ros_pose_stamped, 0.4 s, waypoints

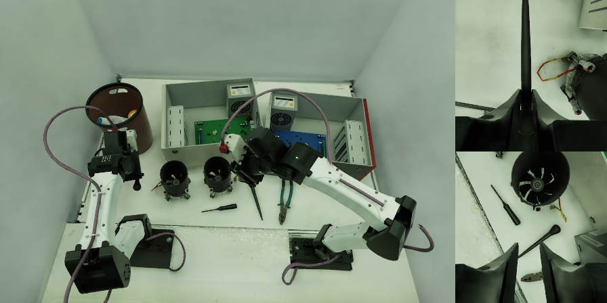R 170 -16 232, 22 59 -77, 94 -34 0, 25. L 189 344 140, 45 11 -89, 25 -97 0, 12. Camera -170 11 990, 48 3 -88, 6 -100 0
right_pose: {position: {x: 0.1700, y: -0.0164, z: 0.2319}, orientation: {x: -0.771, y: -0.541, z: -0.276, w: 0.191}}
right_gripper: {position: 0.0253}
left_pose: {position: {x: 0.1892, y: 0.3436, z: 0.1397}, orientation: {x: -0.964, y: -0.120, z: -0.235, w: 0.028}}
left_gripper: {position: 0.0119}

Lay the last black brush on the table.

right_pose: {position: {x: 0.1701, y: -0.0166, z: 0.2318}, orientation: {x: -0.771, y: -0.541, z: -0.277, w: 0.191}}
right_gripper: {position: 0.0259}
left_pose: {position: {x: 0.1827, y: 0.3674, z: 0.0779}, orientation: {x: -0.958, y: -0.129, z: -0.254, w: 0.034}}
left_gripper: {position: 0.0000}
